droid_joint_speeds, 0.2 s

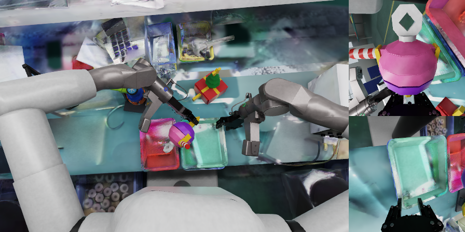R joints -65 123 43 -114 -10 -37 41, 296 -163 115, -11 34 -93, 9 94 33, 37. L joints -101 23 129 -84 50 -50 35, 306 -43 171, -46 -67 -59, 40 43 -81, 20. Camera 138 3 855, 27 4 -96, 1 -100 -4

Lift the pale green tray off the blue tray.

[-0.41, 0.09, 0.43, -0.01, -0.06, -0.04, 0.47, 0.49, -0.02, 0.08, 0.12, -0.02, -0.61, -0.05, -0.33, 1.00]
